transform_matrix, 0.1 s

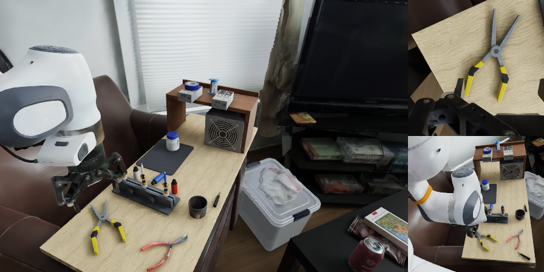R 324 -33 317, 0 1 -100, 91 -42 0, 89. Camera 45 -392 744, 81 29 -52, 36 -93 4
matrix: 0.416 0.909 0.004 0.324 0.909 -0.416 0.006 -0.033 0.008 0.001 -1.000 0.317; gripper: 0.089

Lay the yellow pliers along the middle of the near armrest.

matrix: 0.506 0.863 0.004 0.320 0.863 -0.506 0.007 -0.044 0.007 0.000 -1.000 0.303
